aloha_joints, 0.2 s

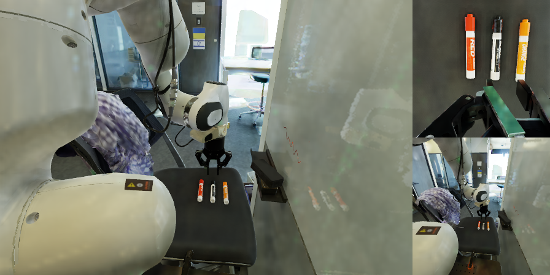R joints 20 21 -31 -131 23 150 145, 525 -114 107, 3 0 -100, 11 -99 0, 31. Camera -119 -180 583, 88 13 -45, 15 -99 1
[0.358, 0.371, -0.547, -2.289, 0.398, 2.624, 2.523, 0.37]

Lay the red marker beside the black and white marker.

[0.397, 0.357, -0.576, -2.305, 0.362, 2.600, 2.562, 0.37]
